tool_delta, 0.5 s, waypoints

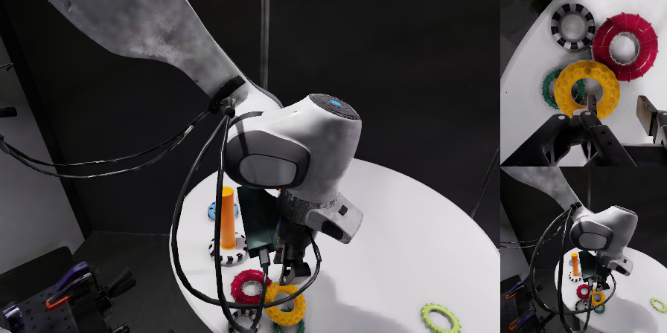R 57 432 359, -14 99 9, -14 -11 98, 44. Camera 535, -1 48 88, 100 1 0

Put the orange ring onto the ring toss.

R493500499498499500499
